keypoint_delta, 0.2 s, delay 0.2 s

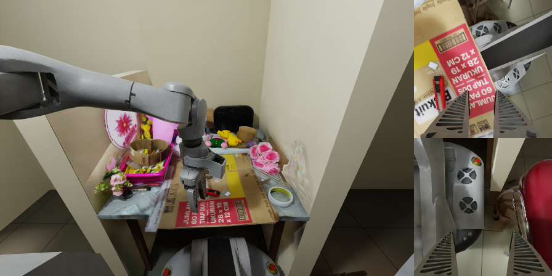R 291 733 54, -1 94 34, 100 0 2, 119. L -51 468 416, 0 100 0, -38 0 -92, 54. Base. Camera 567, -2 46 89, 100 5 0

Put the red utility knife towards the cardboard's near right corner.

R500500500 L500500500498500496502500504 B519497502
